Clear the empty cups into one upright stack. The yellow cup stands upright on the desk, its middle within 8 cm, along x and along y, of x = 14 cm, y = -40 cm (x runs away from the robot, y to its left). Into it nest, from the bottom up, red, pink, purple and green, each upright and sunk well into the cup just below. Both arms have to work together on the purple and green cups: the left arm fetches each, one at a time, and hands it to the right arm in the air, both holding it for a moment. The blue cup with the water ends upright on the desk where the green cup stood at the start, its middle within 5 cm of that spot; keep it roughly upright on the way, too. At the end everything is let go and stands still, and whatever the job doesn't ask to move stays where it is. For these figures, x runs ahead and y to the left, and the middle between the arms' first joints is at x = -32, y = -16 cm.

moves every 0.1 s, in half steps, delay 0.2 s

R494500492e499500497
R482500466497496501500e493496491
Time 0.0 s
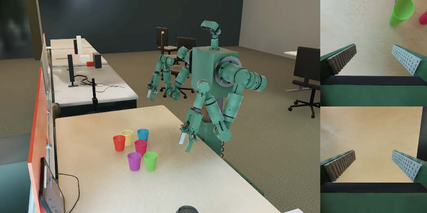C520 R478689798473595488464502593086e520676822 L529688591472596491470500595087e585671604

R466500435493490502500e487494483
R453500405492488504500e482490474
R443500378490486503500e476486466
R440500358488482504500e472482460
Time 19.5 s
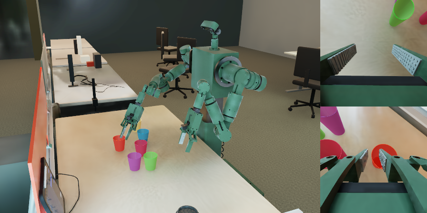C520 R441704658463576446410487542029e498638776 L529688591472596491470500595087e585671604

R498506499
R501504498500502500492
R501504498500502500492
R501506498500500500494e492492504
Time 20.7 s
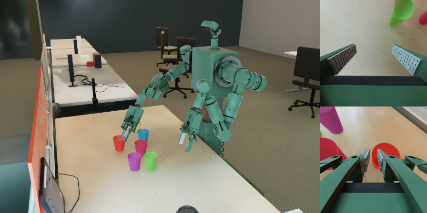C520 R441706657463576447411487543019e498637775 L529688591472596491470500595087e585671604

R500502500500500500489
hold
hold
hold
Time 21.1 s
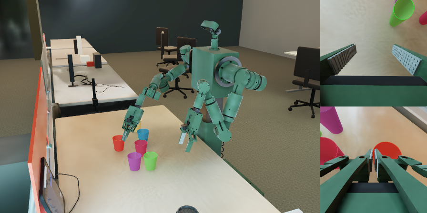C520 R441707657463576447411487543004e498637775 L529688591472596491470500595087e585671604

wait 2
R500482500
R499462502
R506442525
R513432547
R515432567
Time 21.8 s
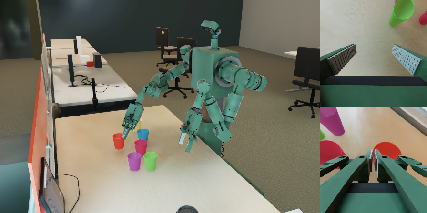C520 R442700659463576447411487543004e495636779 L529688591472596491470500595087e585671604

R519430579
R518434581
R520432581e485522567
R519436579e493524555
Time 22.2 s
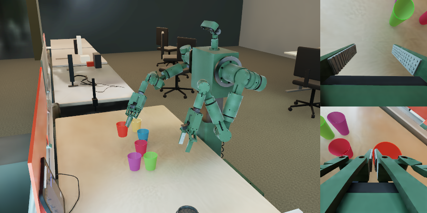C520 R447685676463576447411487543004e487636794 L529688591472596491470500595087e585671604

R522444569
R514456551
R509466539
R505482521e505514510
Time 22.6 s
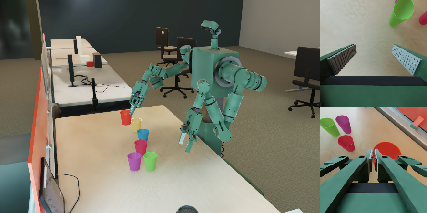C520 R451673690463576447411487543004e485639804 L529688591472596491470500595087e585671604

R499496504e507514498
hold
hold
hold
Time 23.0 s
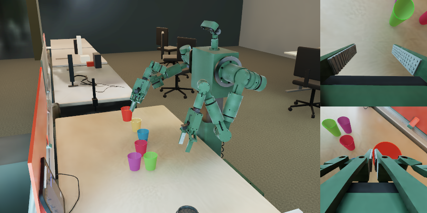C520 R451671693463576447411487543004e485640807 L529688591472596491470500595087e585671604

R504508514500504500496e503510510
R513530553503514499496e512530526
R525548596504526499496e523550544
R537548617502534501496e532558554
R541540625499536502496e538558556
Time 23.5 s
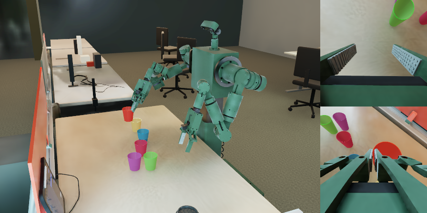C520 R454676705457577453416486553004e488645811 L529688591472596491470500595087e585671604

R540524603496530501496e534546548
R524514564496520499496e523528530
R511504523498506499496e509510510
hold
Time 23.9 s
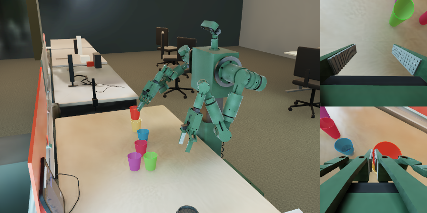C520 R461682726447576462430487570004e493655821 L529688591472596491470500595087e585671604

hold
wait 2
R500512500
R500524500
R501528503
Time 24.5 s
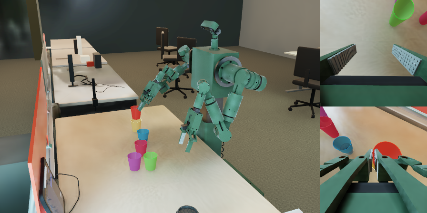C520 R462683727447576462430487570004e495656822 L529688591472596491470500595087e585671604

R501528503
R500528500
R500528500
R499528502
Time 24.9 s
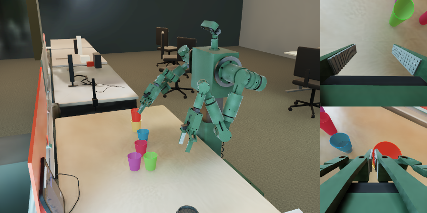C520 R462689727447576462430487570004e497658825 L529688591472596491470500595087e585671604

R499528502
R501526503
R501526503
R500526500
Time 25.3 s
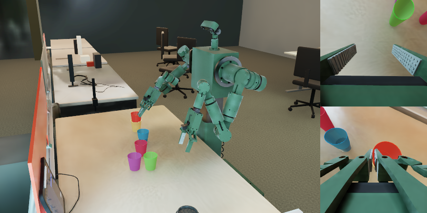C520 R462695727447576462430487570004e499660827 L529688591472596491470500595087e585671604

R500526500
R499516502500502500522
R499506502500502500522
R500502500500500500519
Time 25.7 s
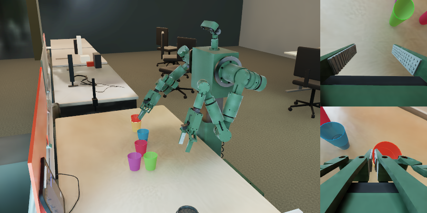C520 R462699727447576462431487571006e500661829 L529688591472596491470500595087e585671604

hold
R500482500
R501462498
R502448477500500500510
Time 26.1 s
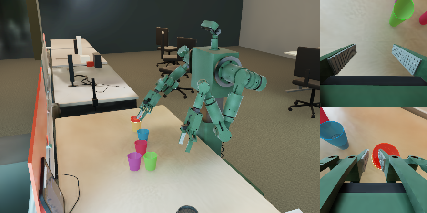C520 R462698727447576463431487571025e500661827 L529688591472596491470500595087e585671604

R502440458500500500510
R500464470500498500508
R499490491
hold
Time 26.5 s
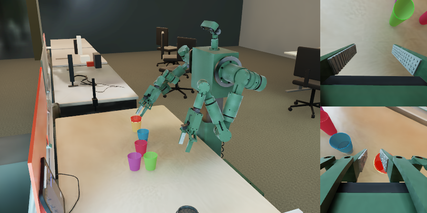C520 R462688722447576462431487571034e497658820 L529688591472596491470500595087e585671604

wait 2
R501502492e501502498
R500508470496500499500e501500485
R502516441493500495500e498496470
R502522416492500493500e498492453
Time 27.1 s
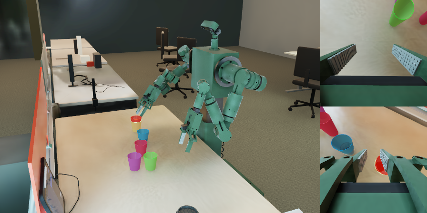C520 R462689719448576462430488571034e496657816 L529688591472596491470500595087e585671604

R503524397492498493500e500490441
R504526387490498492500e501486432
R505524377487500493500e503480427
R506520375489500494500e507476422
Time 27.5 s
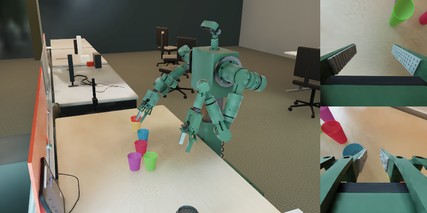C520 R463695697453576455429497571034e496655805 L529688591472596491470500595087e585671604

R507514377487500493500e511474421
R507510386487502495500e515474427
R506506400489502496500e517474434
R504500412490500499500e517476440
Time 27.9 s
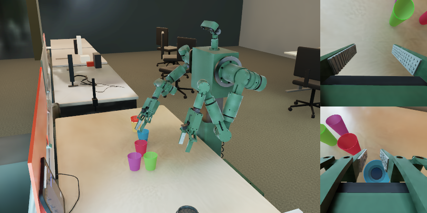C520 R464698671455573449430507571034e498650790 L529688591472596491470500595087e585671604

R501496430492500499500e516480455
R501496449494502498500e513484464
R500496470e507490479
R500498489e502496494
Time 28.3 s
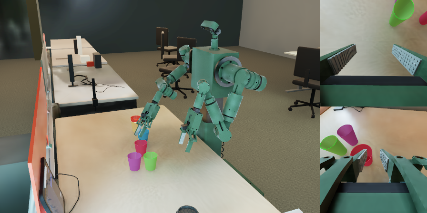C520 R464698655456571444431513571034e501646780 L529688591472596491470500595087e585671604

hold
hold
hold
hold
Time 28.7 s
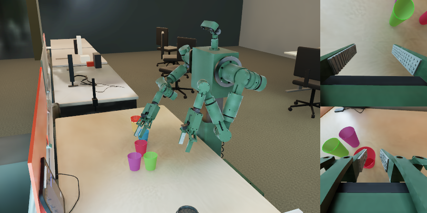C520 R464698654456571444431513571034e502645777 L529688591472596491470500595087e585671604

R499508497
R496518494
R496522494497500501495
R496522494497500501495e520522498
R494522494500500500492e524518493
R498522493
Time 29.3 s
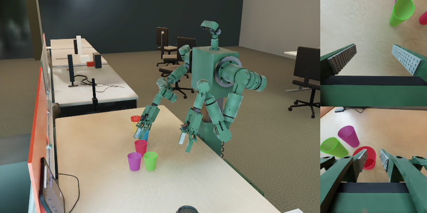C520 R462702652455570444431513571030e504646777 L529688591472596491470500595087e585671604

R498520495500500500494
R496518494
R497510497500500500475
R500504500500500500478
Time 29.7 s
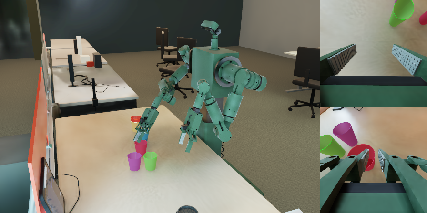C520 R462706651456570443431513571022e507649776 L529688591472596491470500595087e585671604

R502502501500500500489e511510498
Re514510496
R501502498
hold
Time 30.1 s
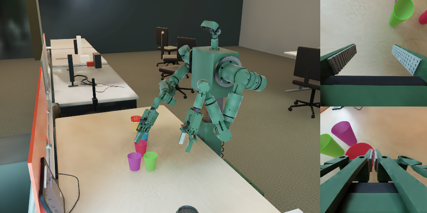C520 R462706651456569443431513571004e508649775 L529688591472596491470500595087e585671604

hold
hold
R500482500
R499462502
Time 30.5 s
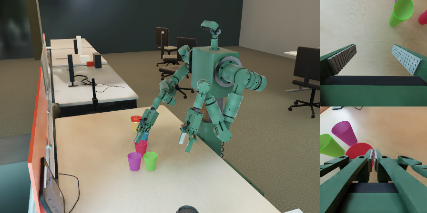C520 R462707651456569443431514571004e507649776 L529688591472596491470500595087e585671604

R496444524
R492432548e477510536
R487432567e476518549
R486434582
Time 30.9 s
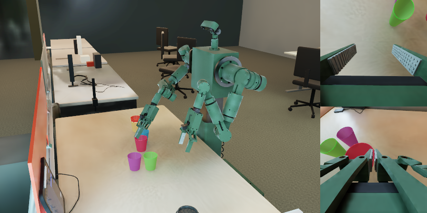C520 R461695656456570444430513571004e504649780 L529688591472596491470500595087e585671604

R483436583
R485434584
R485436578
R487440574e487506536
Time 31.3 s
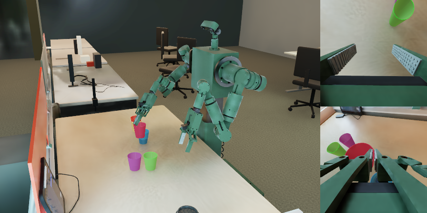C520 R459681675456570444431513571004e498652791 L529688591472596491470500595087e585671604

R488454557e498508523
R492468540
R495482520
R497494503
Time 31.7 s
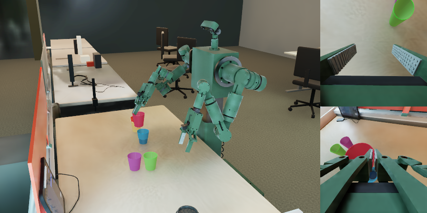C520 R457671687456570444431513571004e495652798 L529688591472596491470500595087e585671604

hold
hold
L493502502e499500502
L473504503501498504500e501502504
L449508505501494509500e501504509
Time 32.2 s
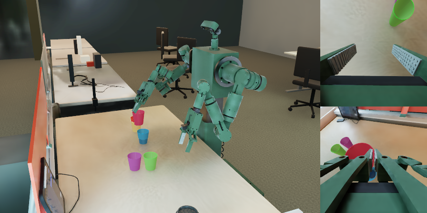C520 R456671688456570443431513571004e495652799 L528688591472596491470500595087e585671604

L428514506502492511500e500504513
L411516507503490516500e498506516
L402518508502490518500e500506519
L397520510500492519500e500506519
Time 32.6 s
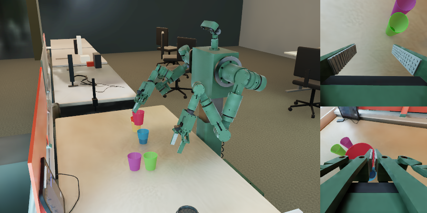C520 R456670688456570443431513571004e495652799 L512690592463592490464495593087e584672606

L392518511499492521500e499506521
L397522510498492518500e499506521
L400520511497494520500e499506521
L411518513496498518500e502506520
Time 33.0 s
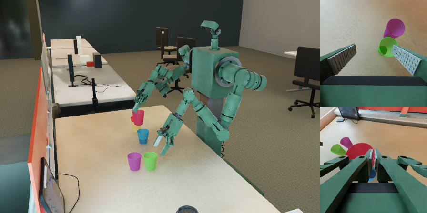C520 R456670688456570443431513571004e495652799 L488694594450585487460490591087e584673611

L425514514497498516500e498504516
L440510515497500514500e501504515
L455510514499500510500e500502511
L476506508e500502506
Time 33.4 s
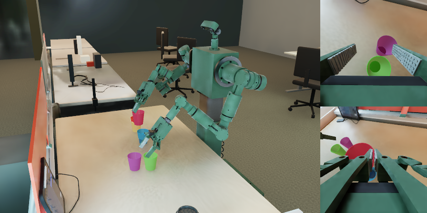C520 R456670688456570443431513571004e495652799 L471697597439578484460487591087e584674614

L492502504e499500502
hold
hold
hold
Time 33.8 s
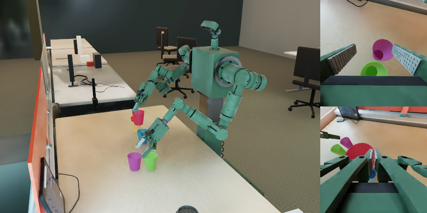C520 R456670688456570443431513571004e495653801 L468698598438576484460487591087e584674615

hold
R495508521501500498496e500508517
R480522576498500493496e506530566
R467534641497500490496e518550623
R464534687e536552657
R472522700501502503496e549540666
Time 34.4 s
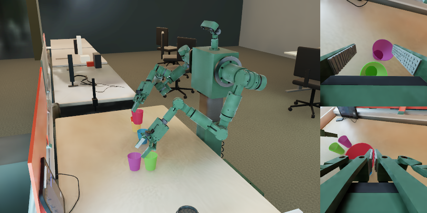C520 R452674704459571442430517570004e498657814 L468698598438576484460487591087e584674615

R483510674504502508496e550520641
R494502612504502506496e536506591
R499502544e513500534
R502500507
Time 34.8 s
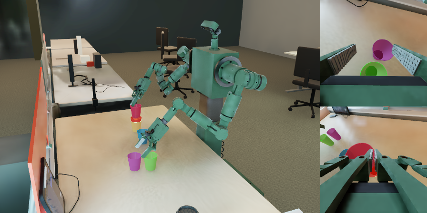C520 R448676738456570444431513571004e505664839 L468698598438576484460487591087e584674615

hold
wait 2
R499512497 L498510499499500502460
R497524497 L494520500499500502460
R498530499 L496526501500500500460
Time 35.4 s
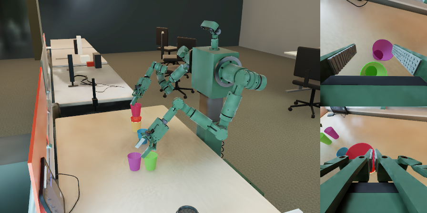C520 R448677739456570444431513571004e507664843 L467698598437576484460486591079e584674615

R500528500 L494522498500500500472
R502528501 L494522498501500498487
R502528501e507496517 L494522498
R501530503502500501496e504494518 L494520498500500500493
